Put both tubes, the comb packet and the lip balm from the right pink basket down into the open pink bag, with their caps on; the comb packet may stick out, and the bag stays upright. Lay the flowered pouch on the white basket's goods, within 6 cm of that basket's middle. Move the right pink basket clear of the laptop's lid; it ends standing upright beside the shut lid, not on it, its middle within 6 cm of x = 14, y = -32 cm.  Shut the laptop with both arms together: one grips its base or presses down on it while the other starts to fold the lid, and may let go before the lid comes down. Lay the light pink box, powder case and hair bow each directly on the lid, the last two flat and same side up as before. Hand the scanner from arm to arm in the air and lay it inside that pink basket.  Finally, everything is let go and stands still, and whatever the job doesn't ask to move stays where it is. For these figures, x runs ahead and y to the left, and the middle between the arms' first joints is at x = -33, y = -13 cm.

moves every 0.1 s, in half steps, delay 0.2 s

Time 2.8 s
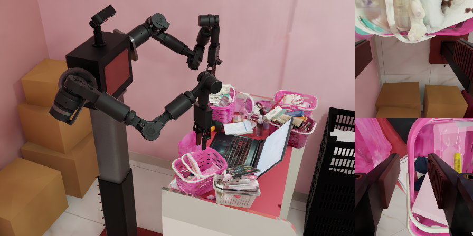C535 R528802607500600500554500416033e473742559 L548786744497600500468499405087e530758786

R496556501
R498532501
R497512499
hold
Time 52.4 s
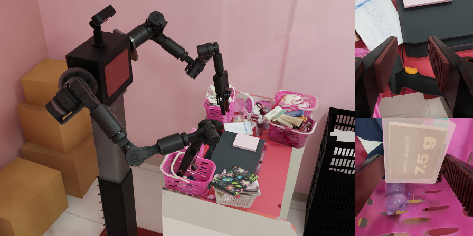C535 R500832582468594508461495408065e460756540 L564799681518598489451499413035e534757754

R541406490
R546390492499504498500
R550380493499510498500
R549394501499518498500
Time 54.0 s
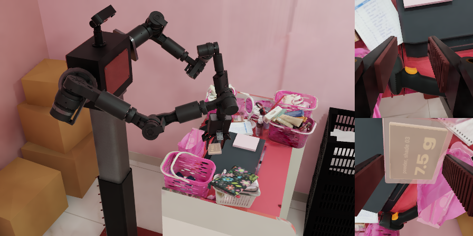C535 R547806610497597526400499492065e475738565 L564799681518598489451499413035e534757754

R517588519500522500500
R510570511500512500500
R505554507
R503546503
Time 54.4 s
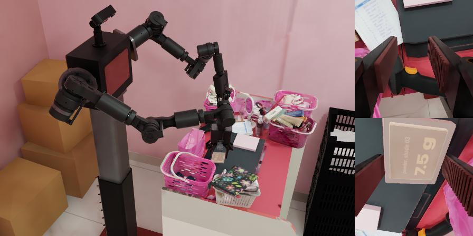C535 R551824614502597525400500508065e473743569 L564799681518598489451499413035e534757754

R501546502
R501526502
R498508501
hold
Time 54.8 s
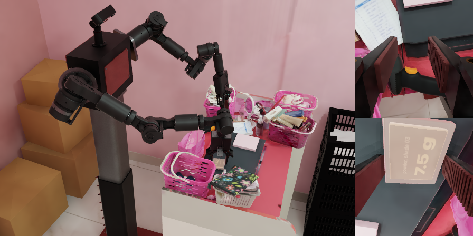C535 R552832614502597525400500508065e473744571 L564799681518598489451499413035e534757754

hold
hold
hold
R502500499500500500514
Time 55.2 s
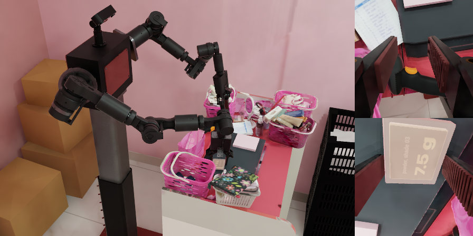C535 R552832614502597525400500508065e472744571 L564799681518598489451499413035e534757754

R500498500500500500508
R500498500500500500505
hold
R499462490
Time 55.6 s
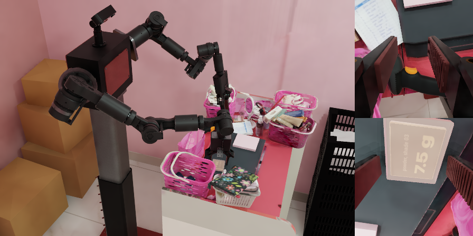C535 R552832614502597525400500508073e472744571 L564799681518598489451499413035e534757754

R497426480
R483398470504478501500
R463388462507456502500
R449388452509444501500
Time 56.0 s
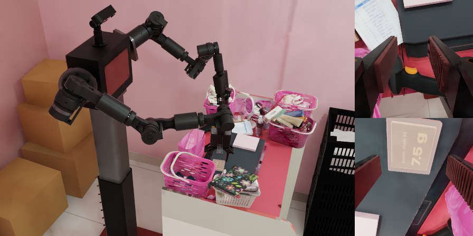C535 R549820612499596526400499500073e473742567 L564799681518598489451499413035e534757754

R439394449511436502500
R438420439509430501500
R444440433508428499500
R445460422506426500500
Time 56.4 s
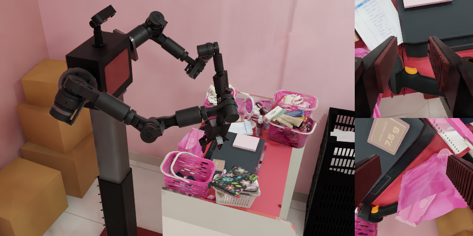C535 R537799602485594530412501453073e476735559 L564799681518598489451499413035e534757754

R444472414506424500500
R450486425504432501500
R455498440504440501500
R456520460503468503500
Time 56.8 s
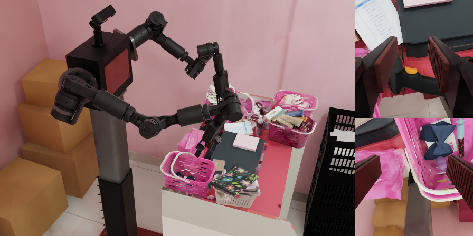C535 R525793586470593522451505413073e477730551 L564799681518598489451499413035e534757754

R456540478503494508500
R455558488503500509500
R458564496505502509500
R475540501504502505500e485540499
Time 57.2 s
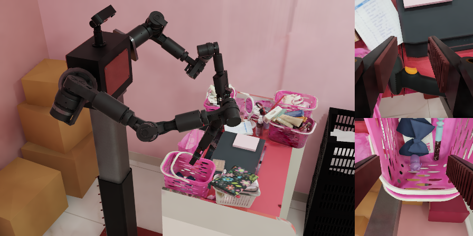C535 R517800581464591520464506407073e474734547 L564799681518598489451499413035e534757754

R491514499e496518506
hold
hold
hold
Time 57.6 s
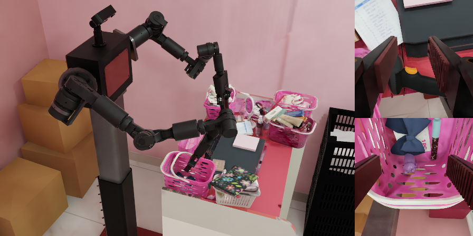C535 R513805580462590521462506408073e471741546 L564799681518598489451499413035e534757754

hold
R479522512503502503495
R456544526508502506495
R440570534511502507492
R435584538511504507492
R444584533508502504492
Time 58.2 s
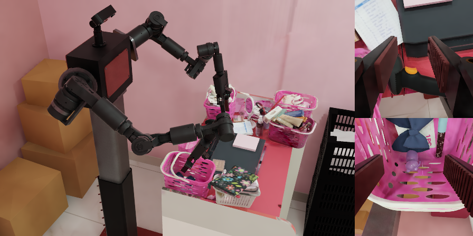C535 R506813584460588526461509408066e467749545 L564799681518598489451499413035e534757754

R455580529503500501492
R468564522500500500492
R474548518500500500492
R486526507500500500492
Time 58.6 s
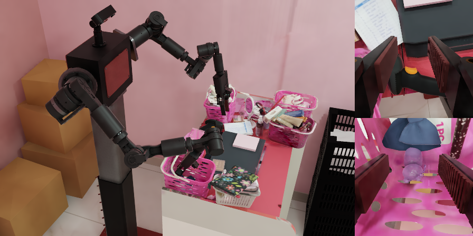C535 R498828591459586530460512409052e459760544 L564799681518598489451499413035e534757754

R496508501500500500494
hold
hold
hold
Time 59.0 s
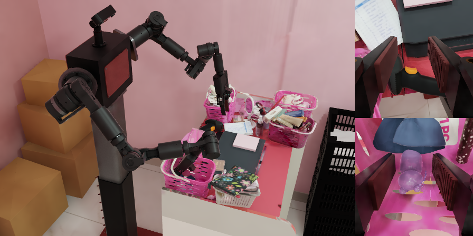C535 R495831592459586529460512409043e457763545 L564799681518598489451499413035e534757754

hold
R500500500500500500495
R500500500500500500495
R500500500500500500493
R500500500500500500493
R500500500500500500493
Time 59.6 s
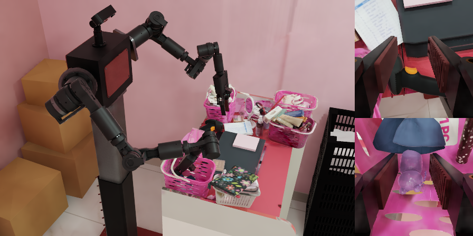C535 R495831592459586529460512409036e457763545 L564799681518598489451499413035e534757754

R500500500500500500493
R500500500500500500493
R500500500500500500493
R500500500500500500493
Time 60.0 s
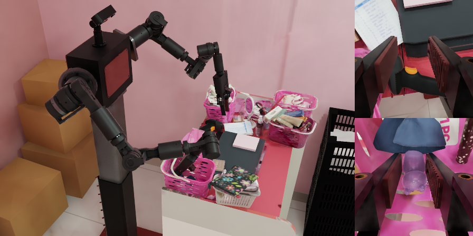C535 R495831592459586529460512409027e457763545 L564799681518598489451499413035e534757754

R500500500500500500495
R500500500500500500495
R500500500500500500507
hold
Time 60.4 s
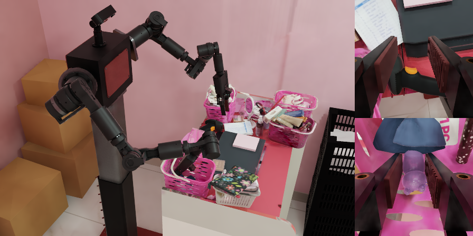C535 R495831592459586529460512409027e457763545 L564799681518598489451499413035e534757754

hold
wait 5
R510474492
R520448484
R538422476
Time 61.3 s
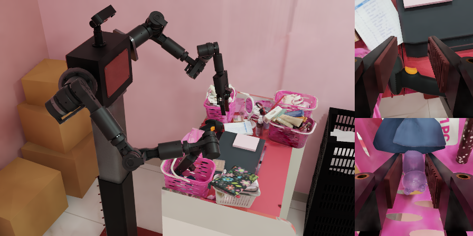C535 R495830591458586529460511409027e458761545 L564799681518598489451499413035e534757754

R548406468
R556390474489504493500
R562382482479506488500
R554398502471506483500
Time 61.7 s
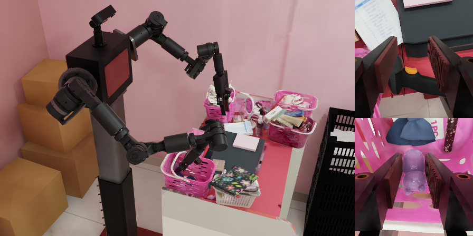C535 R504812585460588527459509409027e465752545 L564799681518598489451499413035e534757754

R544414516465508479500
R527442539470504481500
R518464557475502483500
R506488589478502485500
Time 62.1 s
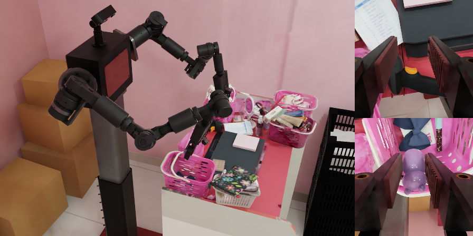C535 R514794588473596509453495412027e472741553 L564799681518598489451499413035e534757754

R498502613478502487500
R492512622478502487500
R492514622478502487500
R492526596481500490500
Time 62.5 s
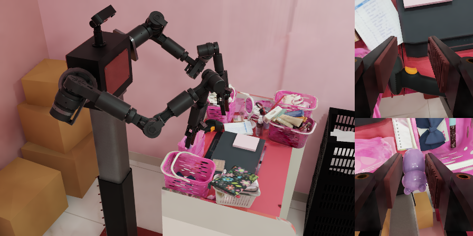C535 R514794608482598493448485416027e474739569 L564799681518598489451499413035e534757754

R493538570485500493500
R495562540492500496500
R495584521
R496600506
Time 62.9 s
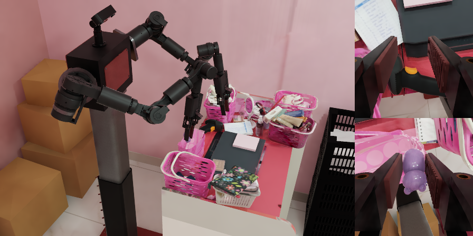C535 R513802624488598483447480418027e472739583 L564799681518598489451499413035e534757754

R495606498
R495584498
R495562498
R498532501
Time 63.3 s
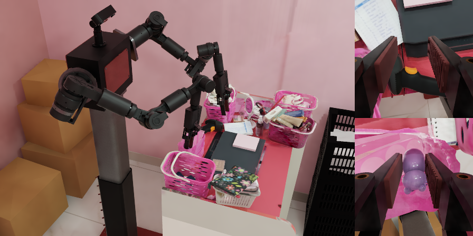C535 R513822624488598483446479419027e469745584 L564799681518598489451499413035e534757754

R500510500
hold
hold
hold
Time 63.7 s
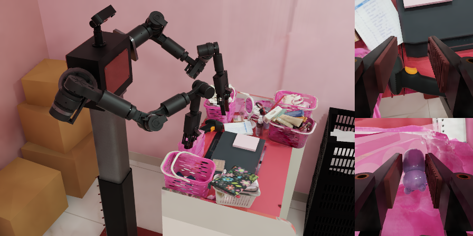C535 R513825624488598483446479419027e468747584 L564799681518598489451499413035e534757754

R500500500500500500514
R500498500500500500512
R500498500500500500509
hold
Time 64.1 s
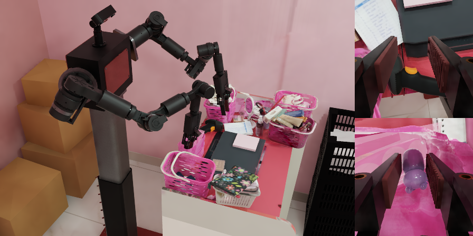C535 R513825624488598483446479419036e468747584 L564799681518598489451499413035e534757754

R504460505
R508420512
R511400513
R512394510
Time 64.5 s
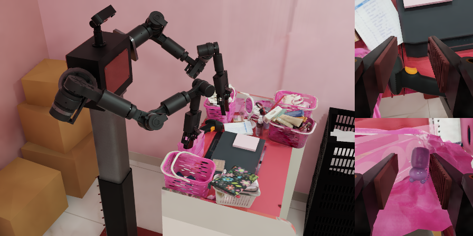C535 R513818624488598482446478419037e469744585 L564799681518598489451499413035e534757754

R513418489504504501500e522458479
R512440468511508500500e519482453
R512462428518514502500
R515474399524518502500
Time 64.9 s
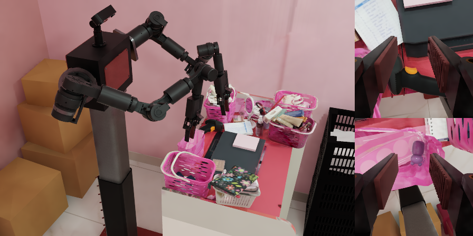C535 R515801624487598486445481419037e473737581 L564799681518598489451499413035e534757754

R517482375527522503500
R514482367529524504500
R508500378521506505500
R501516396511486502500
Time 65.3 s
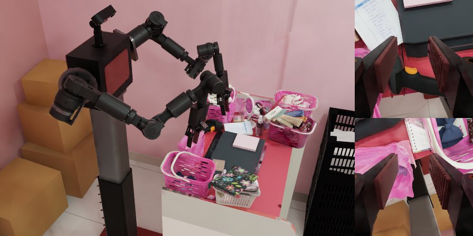C535 R518796602484598508434495425037e473742560 L564799681518598489451499413035e534757754

R493530415504474501500
R492540429500468500500
R495526462500482500500
R498508488
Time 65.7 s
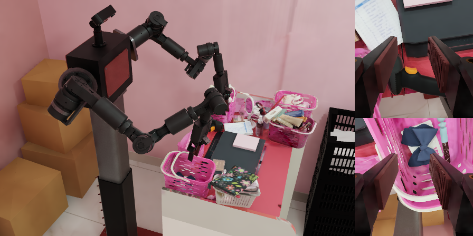C535 R518801584482598510449500414037e470745546 L564799681518598489451499413035e534757754

hold
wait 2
R482526485491488503495
R467550472480474505495
R456572465472466506493
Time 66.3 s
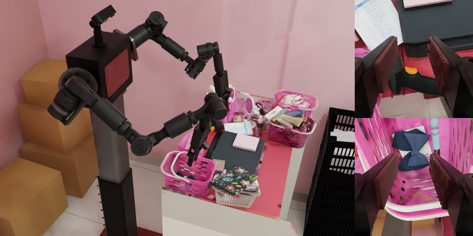C535 R516803581480598507453497412036e468747543 L564799681518598489451499413035e534757754

R451584464470464504493
R458586479482478502493
R471584496494494502493
R479570501498500501493
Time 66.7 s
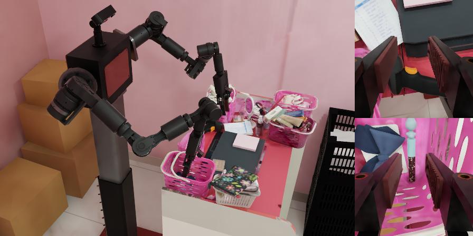C535 R507820574478596485474479406024e465751543 L564799681518598489451499413035e534757754

R484558503500500500493
R491530503500500500493
R496510499500500500494
R500500500500500500495
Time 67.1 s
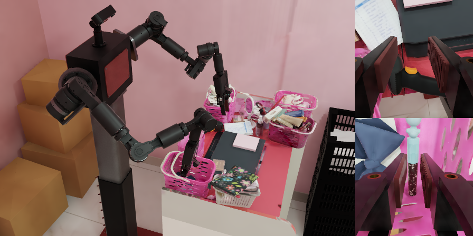C535 R504831574478596485473479406015e461756542 L564799681518598489451499413035e534757754

R500500500500500500495
R500500500500500500495
R500500500500500500495
hold
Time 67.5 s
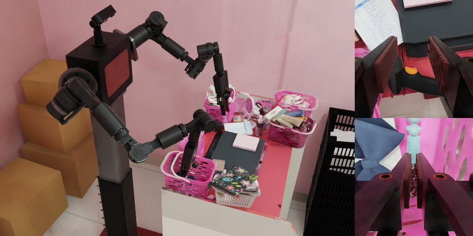C535 R504831575478596485473479406000e461757542 L564799681518598489451499413035e534757754

hold
R498502501
R500504500500500500507
R500506500
R500504500
R500504500
R500504500
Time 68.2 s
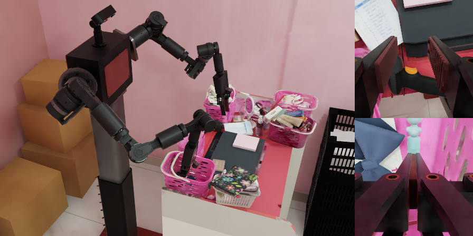C535 R505831575478596485473479406000e461757542 L564799681518598489451499413035e534757754

R498506501
R498506501
R500506500
R500504500
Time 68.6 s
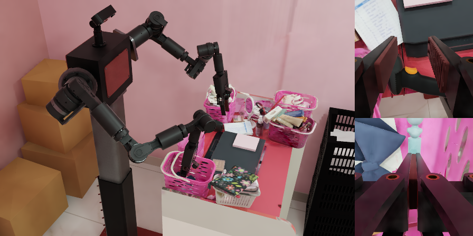C535 R505832575479597485473480406000e460757542 L564799681518598489451499413035e534757754

R500504500
R500500500
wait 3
R499502496
R497502492
R496500489
R495500487
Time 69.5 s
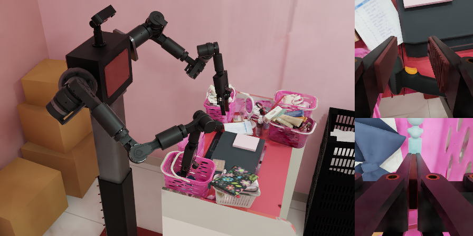C535 R505833575479597485473480406000e460757542 L564799681518598489451499413035e534757754

R495500487
R496500489
R499490492
R501480496
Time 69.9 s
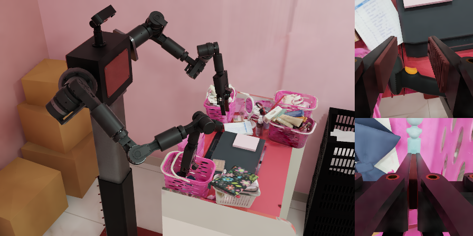C535 R504833573479597486473480406000e460757541 L564799681518598489451499413035e534757754

R514458510
R527440522
R521458518
R506486506
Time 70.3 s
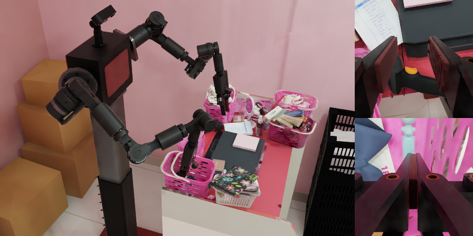C535 R505826573478596484473478406000e461755541 L564799681518598489451499413035e534757754

hold
hold
hold
R501500502500500500540
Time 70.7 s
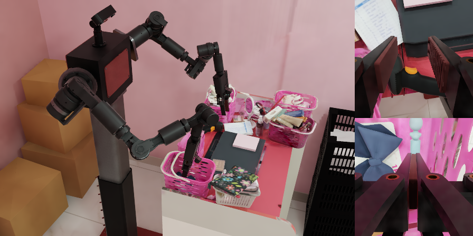C535 R507823574479597485473480406000e463753542 L564799681518598489451499413035e534757754

R501500502500500500540
R500500500500500500540
R501502502500500500534
R501516525518514496521
R501528551537526491511
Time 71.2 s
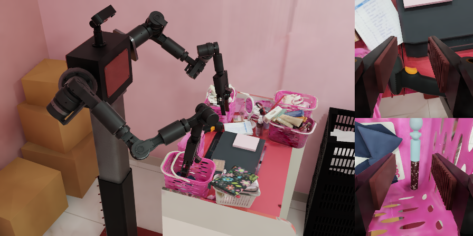C535 R507823574479597485473479406051e462755541 L564799681518598489451499413035e534757754

R499534549539528490500
R496532544533526492500
R496540525520514495500
R494548508506502498500
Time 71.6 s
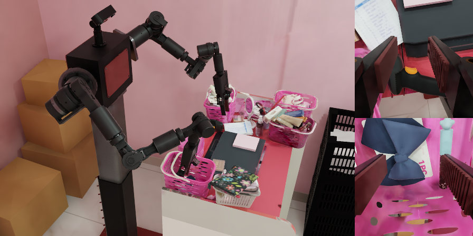C535 R507830585484598513456505410062e455762538 L564799681518598489451499413035e534757754

R496530501
R497510499
hold
hold
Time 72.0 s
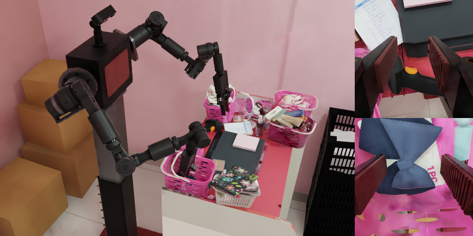C535 R506835585486598516454507411062e451766536 L564799681518598489451499413035e534757754

hold
R500500500500500500495
R502498499500500500495
R500498500500500500492
R500498500500502500492
R500498500500500500492
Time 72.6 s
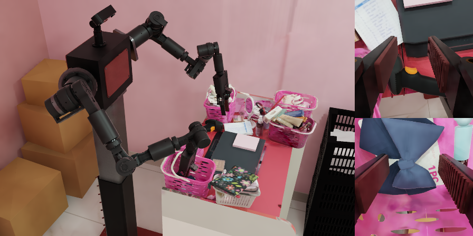C535 R506835585485598516454507411056e450766536 L564799681518598489451499413035e534757754

R500498500500500500495
R500500500500500500506
hold
hold
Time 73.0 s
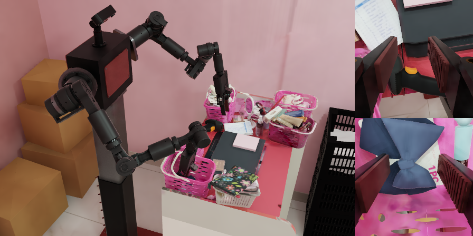C535 R506835585486598516454507411056e451766536 L564799681518598489451499413035e534757754

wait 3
R506480492
R512462485
R523446481
R529436479
R537422478
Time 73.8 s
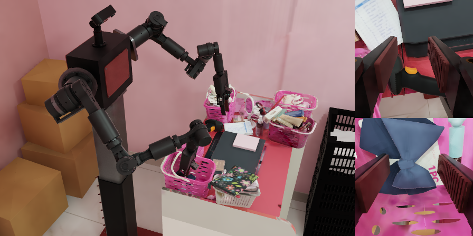C535 R508829583485598515455507411056e453762536 L564799681518598489451499413035e534757754

R543412476
R541396485500514500500
R537386491500528500500
R534400505502528499500
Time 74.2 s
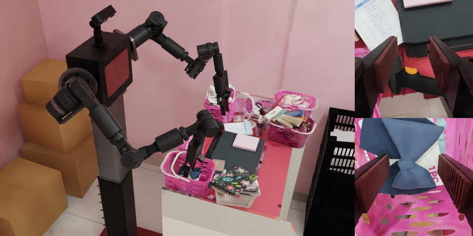C535 R515812579485598516451507413056e461754536 L564799681518598489451499413035e534757754

R533418514501526497500
R537446531502536499500
R542466547502546499500
R555488572504558499500e516508569
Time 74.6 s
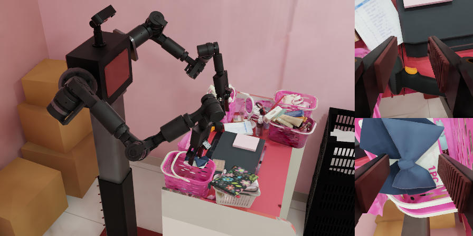C535 R522794581490598519431507428056e467747540 L564799681518598489451499413035e534757754

R566502591504566499500e514512586
R569516605504570499500
R572522608504572499500
R568536607502562499500
